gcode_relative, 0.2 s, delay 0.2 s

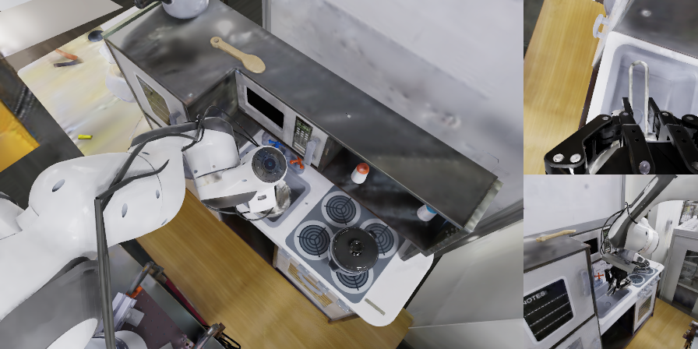R 545 71 96, 12 39 -91, 96 19 21, 23. Camera 272 -244 952, 34 29 -89, 65 -76 0

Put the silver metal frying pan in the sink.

G91 G1 X8.1 Y4.1 Z-20.8 A0.0 B0.5 C-0.1 S0.1
